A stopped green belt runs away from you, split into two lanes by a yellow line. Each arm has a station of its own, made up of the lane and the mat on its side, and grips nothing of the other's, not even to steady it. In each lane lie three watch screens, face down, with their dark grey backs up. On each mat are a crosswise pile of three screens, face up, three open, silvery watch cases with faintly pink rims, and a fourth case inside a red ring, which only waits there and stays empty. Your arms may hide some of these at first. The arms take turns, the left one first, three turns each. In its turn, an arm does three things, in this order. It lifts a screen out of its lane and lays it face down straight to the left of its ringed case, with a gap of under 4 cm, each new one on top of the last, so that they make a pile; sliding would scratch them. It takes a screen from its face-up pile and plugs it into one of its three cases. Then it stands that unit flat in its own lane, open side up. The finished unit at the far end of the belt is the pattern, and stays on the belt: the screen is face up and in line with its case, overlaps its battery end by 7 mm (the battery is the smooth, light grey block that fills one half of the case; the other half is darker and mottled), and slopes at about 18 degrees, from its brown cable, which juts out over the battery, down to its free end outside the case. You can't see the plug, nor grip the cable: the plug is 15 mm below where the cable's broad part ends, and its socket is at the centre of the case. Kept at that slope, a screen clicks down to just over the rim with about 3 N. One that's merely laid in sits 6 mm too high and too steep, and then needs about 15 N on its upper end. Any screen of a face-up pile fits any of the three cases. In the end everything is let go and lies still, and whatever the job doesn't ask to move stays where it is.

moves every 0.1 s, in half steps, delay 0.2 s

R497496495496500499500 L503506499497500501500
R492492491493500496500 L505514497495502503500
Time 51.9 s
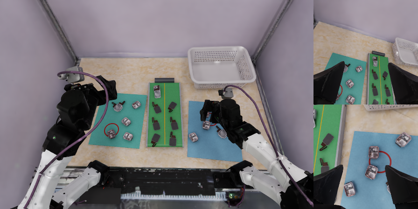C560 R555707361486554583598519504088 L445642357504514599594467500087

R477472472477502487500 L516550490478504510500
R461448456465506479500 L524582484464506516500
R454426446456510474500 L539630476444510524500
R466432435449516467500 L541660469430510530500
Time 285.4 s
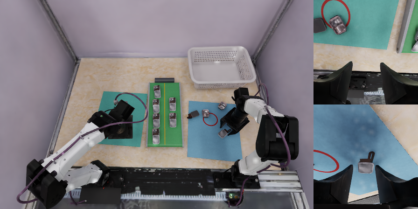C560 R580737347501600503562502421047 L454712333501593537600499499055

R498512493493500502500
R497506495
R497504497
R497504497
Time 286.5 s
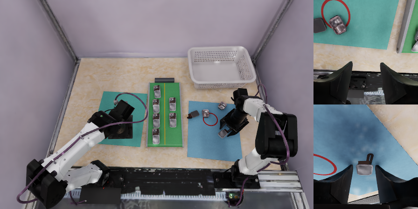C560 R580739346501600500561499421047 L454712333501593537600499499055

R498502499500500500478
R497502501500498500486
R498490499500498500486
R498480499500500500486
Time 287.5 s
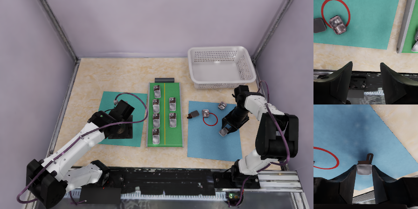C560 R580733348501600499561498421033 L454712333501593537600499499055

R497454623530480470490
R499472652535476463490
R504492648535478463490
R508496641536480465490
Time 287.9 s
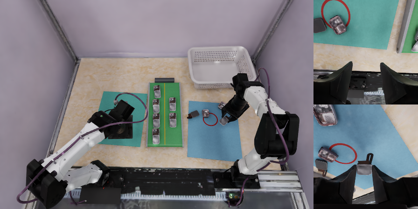C560 R579724363510599510567501426033 L454712333501593537600499499055

R510498602531486474490
R511498573525490481490
R508498549521492488490
R504500535516494490490
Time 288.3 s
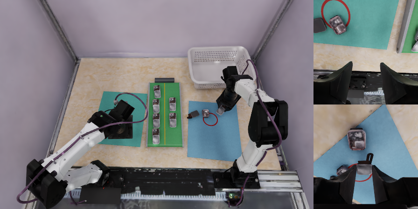C560 R580728376519596520572500431033 L454712333501593537600499499055

R501502523511494493490
R500506515508496494490
R499502510506496494490
R500498508506496494490
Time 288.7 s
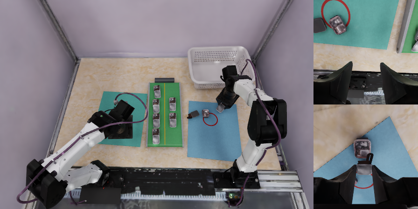C560 R580729380521595525573502431033 L454712333501593537600499499055

R499494510506496494490
R499494510506496494490
R500494508506496494490
R498494508504496493490
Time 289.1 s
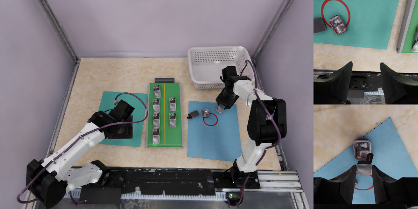C560 R581730380521594525573502431033 L454712333501593537600499499055

R498494506504496495490
R498492506
R501492504
R501494503
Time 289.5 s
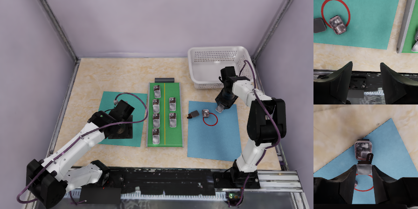C560 R580730381523594526574501433033 L454712333501593537600499499055

R501494503
R499494502
R499494502
R499494502
R499494502
R499494502
R499494502
R499494502
R499494502
R499494502
R499494502
R499496502
R499494502
R499494502
R499496502
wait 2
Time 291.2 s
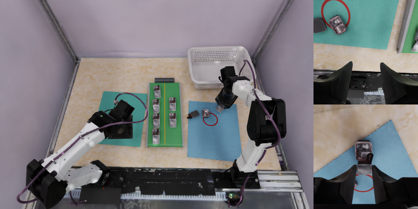C560 R580730381524593527574501433033 L454712333501593537600499499055

hold
R497508501
R496518501497500501490
R496526501496500501490
R496532501494500500490
R496532501494500500490
R496536499493502502490
R495540496491500501490
R494544494491500501490
R494548492489500503490
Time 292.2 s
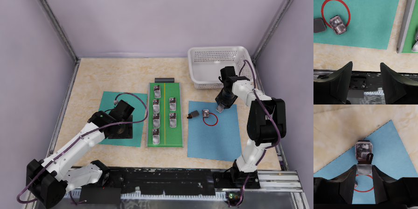C560 R580730381524593527574501433033 L454712333501593537600499499055

R493548489489500503490
R493544489489500503490
R494540492491500501490
R494536492493500502490
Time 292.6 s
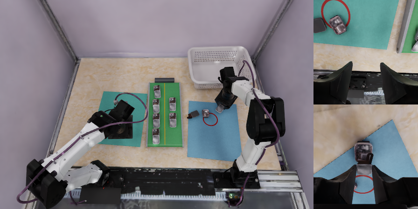C560 R580732381524594525574499433033 L454712333501593537600499499055

R494536492493500502490
R495536490491500501490
R493536487491500501490
R495534490491502501490
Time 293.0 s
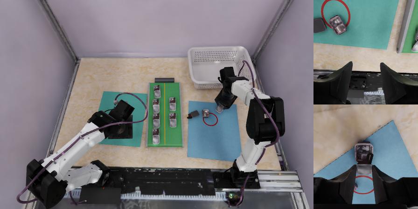C560 R580732381523594525574500433033 L454712333501593537600499499055

R499528491493502502490
R499522491
R499522491
R499530491493502502490
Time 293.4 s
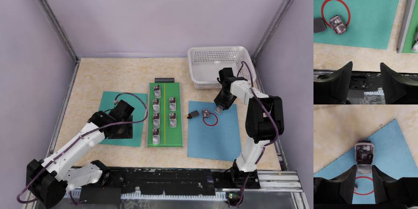C560 R580734381523594524574499433033 L454712333501593537600499499055

R499538491491502503490
R497544491488502505490
R497550491487502507490
R497554489485502508490
R499556489485502508490
R495564488482502509490
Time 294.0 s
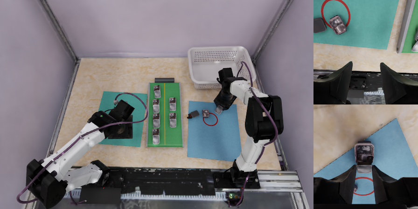C560 R580734381523594523574498433033 L454712333501593537600499499055

R496572486482502509490
R496574486482502511490
R497582484480502511490
R497590484479502512490
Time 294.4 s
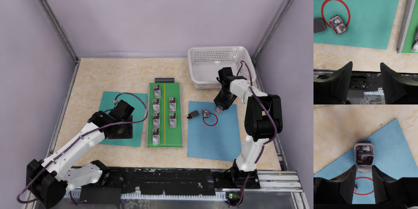C560 R580734381523595521574497433033 L454712333501593537600499499055

R498592485480502511490
R498594485480502511490
R499602483480502511490
R501606484480502511490
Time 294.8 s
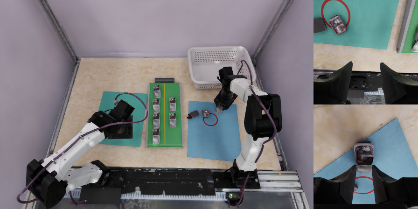C560 R580735381522596519574497433033 L454712333501593537600499499055

R501612484478502510490
R503618482478502510490
R503624482479502508490
R503628482479504508490
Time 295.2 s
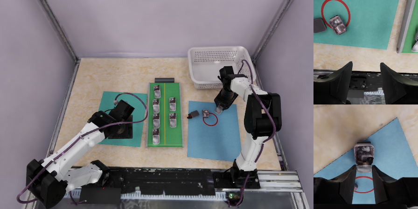C560 R580735381519597516574497433033 L454712333501593537600499499055

R500500500500500500490
R500500500500500500490
hold
hold
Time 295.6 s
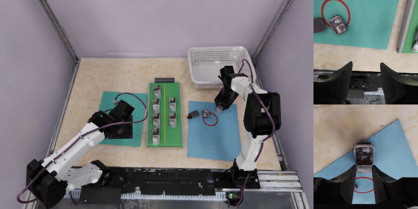C560 R580735381518597516574497433033 L454712333501593537600499499055

R500490500
R500482500
R500458500
R500436500
R496416499
R492406493500498500490
R465414470500490500490
R440424450500482500490
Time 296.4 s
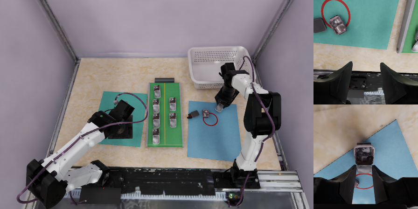C560 R580730383518597516574497433033 L454712333501593537600499499055

R400438423499470502490
R377456405499462502490
R362474390495458503490
R359482387495458503490
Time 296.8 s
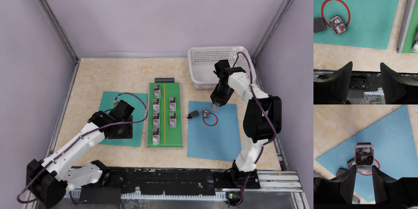C560 R569722378516597519582498442033 L454712333501593537600499499055

R358484391497458503490
R360484391499460504490
R361484394499460504490
R363484395499462504490
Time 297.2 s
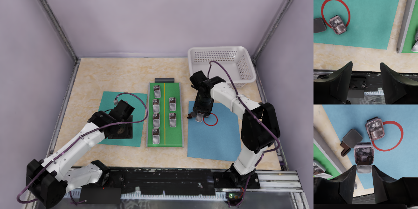C560 R544722362510597520594497466033 L454712333501593537600499499055

R379494406499466504490
R388502415497470501490
R419514443497480501490
R444522466497488501490
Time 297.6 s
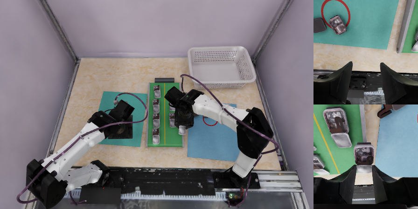C560 R521722345503598522600499491033 L454712333501593537600499499055

R474524488
R488522498
R497524501
R503528499
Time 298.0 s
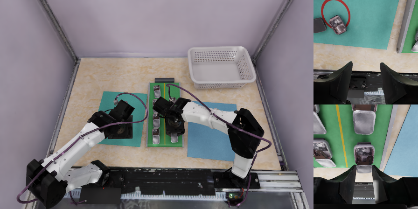C560 R512725339501598521600499500033 L454712333501593537600499499055

R503524497
R503520499
R503512497
R503508497
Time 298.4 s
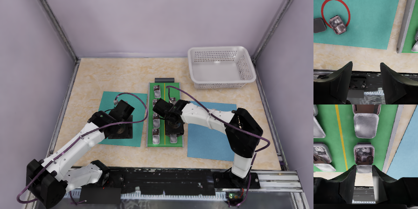C560 R512729339500598522600500500033 L454712333501593537600499499055

R506506495
R506506495
R506506494
R506504494
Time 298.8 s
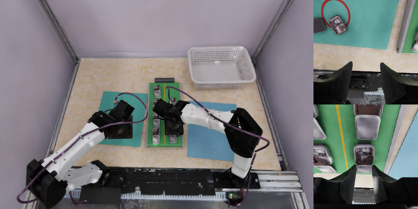C560 R511729340500598522600500500033 L454712333501593537600499499055

R506504495
R506504495
R506504495
R506504495
R508504496
R508504496
R506504495
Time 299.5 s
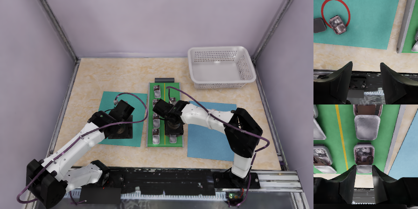C560 R511730340500598522600500499033 L454712333501593537600499499055

R506504495
R505500497499500497522
R505498497499500497522
R505496497499500497520
R499490502
R497482503
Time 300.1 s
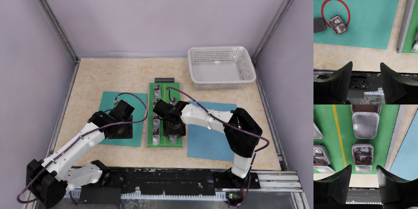C560 R512730339501598520600500499053 L454712333501593537600499499055

R496474505
R496444507
R493416510
R488388513506500506500
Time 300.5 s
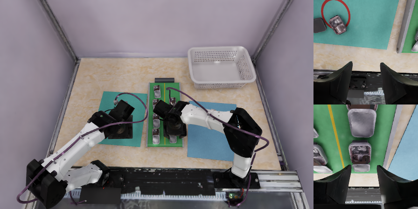C560 R513730337503598518600497499054 L454712333501593537600499499055

R488376513506500506500
R496396507507500504500
R501416503505498504500
R504440499505498504500
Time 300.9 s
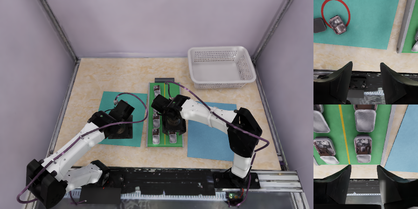C560 R511720339502598519600498498054 L454712333501593537600499499055

R502452501507498504500
R496454505508498507500
R491454508510498509500
R491454510512498510500
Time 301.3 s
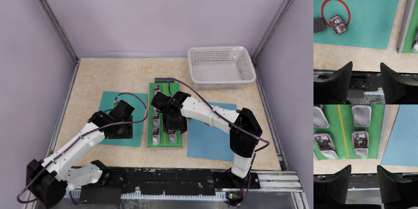C560 R513717338505598517600495498054 L454712333501593537600499499055

R488454511511498512500
R488458511512498510500
R493470508508498507500
R499490504
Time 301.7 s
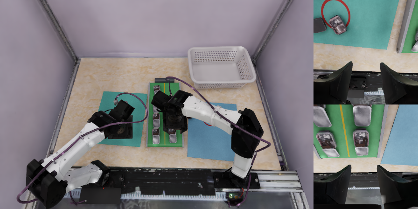C560 R512714339503598519600498498054 L454712333501593537600499499055

R502506501
R504510501
R504510501
R504510501
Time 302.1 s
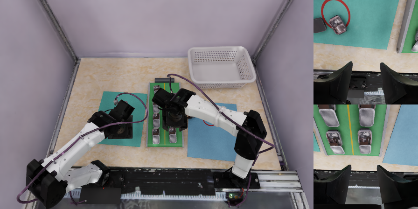C560 R511710339499598521600501498054 L454712333501593537600499499055

R502510501
R502510501
R503508499
R503508499
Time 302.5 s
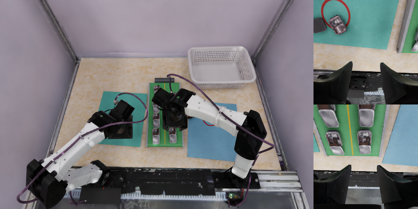C560 R511710339500598522600501498054 L454712333501593537600499499055

R503508499
R501508498
R501508498
R501506498
R501504498
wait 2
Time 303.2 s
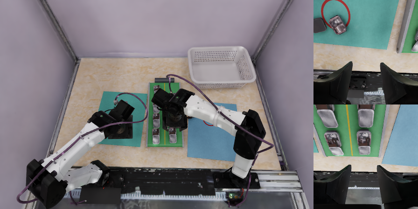C560 R511711340501598521600500499054 L454712333501593537600499499055

hold
hold
hold
hold
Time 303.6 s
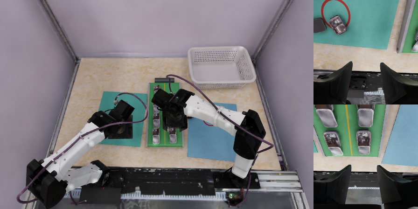C560 R511711339501598521600499499054 L454712333501593537600499499055

hold
hold
hold
hold
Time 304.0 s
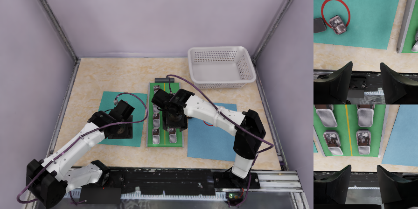C560 R511711339501598521600499499054 L454712333501593537600499499055

hold
hold
hold
hold
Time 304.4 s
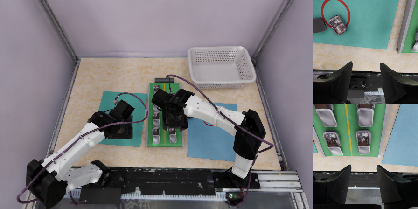C560 R511711339501598521600499499054 L454712333501593537600499499055

hold
hold
hold
hold
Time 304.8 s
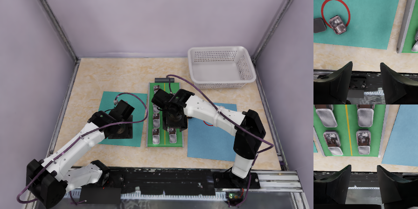C560 R511711339501598521600499499054 L454712333501593537600499499055

done
